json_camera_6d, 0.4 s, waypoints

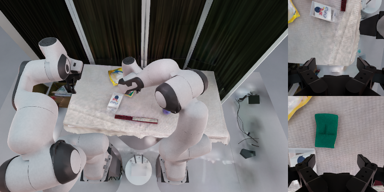R -94 -39 1235, -2 50 87, 96 25 -12, 85. L -391 -59 960, -1 49 87, -1 87 -49, 85. Camera 1165, 1 -49 -87
{"right": {"position": [-0.094, -0.039, 1.235], "rotation": [0.282, -0.829, 0.483, 0.959, 0.254, -0.125], "gripper": 0.085}, "left": {"position": [-0.391, -0.059, 0.960], "rotation": [1.000, 0.011, 0.001, -0.009, 0.869, -0.494], "gripper": 0.085}}

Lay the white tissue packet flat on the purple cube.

{"right": {"position": [-0.224, 0.028, 1.258], "rotation": [0.297, -0.829, 0.473, 0.955, 0.264, -0.136], "gripper": 0.085}, "left": {"position": [-0.391, -0.059, 0.960], "rotation": [1.000, 0.011, 0.001, -0.009, 0.869, -0.494], "gripper": 0.085}}
